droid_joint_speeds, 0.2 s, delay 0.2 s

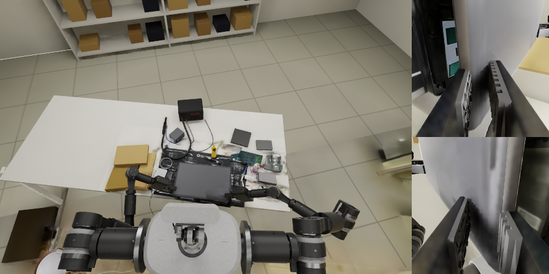R joints -72 43 32 -100 103 37 13, 338 -166 74, 8 85 -52, -5 -51 -86, 16. L joints -90 -104 90 -107 -46 108 -9, 378 167 77, -11 -84 -53, -6 -52 85, 12. Camera -108 -47 1428, 54 1 -84, 2 -100 0

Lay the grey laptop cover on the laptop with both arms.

[0.06, -0.05, -0.17, 0.04, 0.18, -0.12, -0.17, 1.00, 0.08, 0.28, 0.34, 0.00, -0.21, -0.33, -0.19, 1.00]
